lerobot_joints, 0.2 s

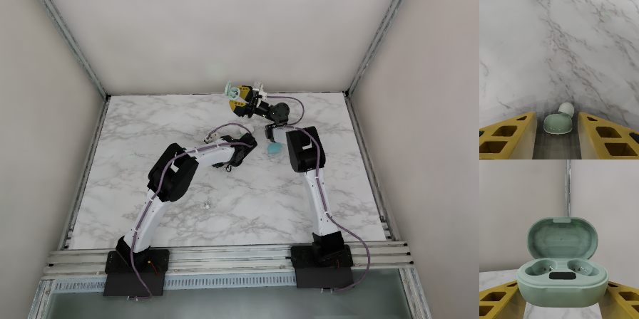R joints 15 153 105 82 -56 27, 553 -20 193, 25 92 31, 96 -27 2, 57. L joints -44 137 100 -49 -45 -84, 410 64 13, 54 46 -71, 65 -76 0, 32. Camera -147 -17 938, 50 -2 -87, -3 -100 1
{"right_j1.pos": 14.9, "right_j2.pos": 153.0, "right_j3.pos": 104.6, "right_j4.pos": 81.8, "right_j5.pos": -56.2, "right_j6.pos": 27.2, "right_grip.pos": 60, "left_j1.pos": -44.4, "left_j2.pos": 136.7, "left_j3.pos": 100.4, "left_j4.pos": -49.5, "left_j5.pos": -45.5, "left_j6.pos": -84.0, "left_grip.pos": 34}

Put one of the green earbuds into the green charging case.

{"right_j1.pos": 14.9, "right_j2.pos": 153.0, "right_j3.pos": 104.6, "right_j4.pos": 81.8, "right_j5.pos": -56.2, "right_j6.pos": 27.2, "right_grip.pos": 17, "left_j1.pos": -44.4, "left_j2.pos": 136.7, "left_j3.pos": 100.4, "left_j4.pos": -49.5, "left_j5.pos": -45.5, "left_j6.pos": -84.0, "left_grip.pos": 29}
